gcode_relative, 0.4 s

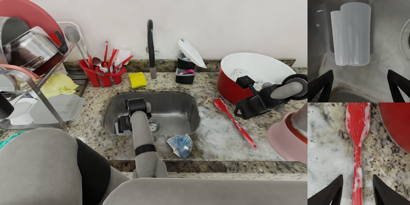R 457 -264 77, 43 8 -90, 31 -95 7, 41. L 488 197 -86, 25 29 -92, 30 -93 -21, 74. Base. Camera 65 59 532, 70 3 -72, 2 -100 -2

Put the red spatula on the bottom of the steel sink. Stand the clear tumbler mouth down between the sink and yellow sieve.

T1 G91 G1 X-10.1 Y-5.0 Z-9.9 A-0.1 B-0.9 C-0.4 S38.1
T2 G91 G1 X5.0 Y14.6 Z-36.0 A0.4 B0.2 C1.3 S74.4
